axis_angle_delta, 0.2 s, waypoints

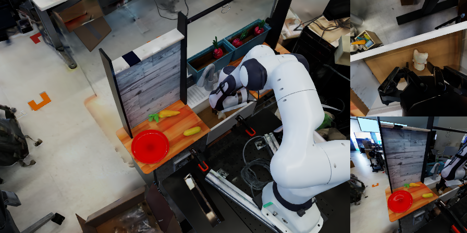R 544 -209 42, 1 0 -100, 23 97 0, 64. Camera -36 487 1414, 43 -29 -85, -56 -83 0

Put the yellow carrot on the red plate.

position: -0.3 0.1 7.7; rotation: 0.20 0.98 0.09 0.4; gripper: 6.4
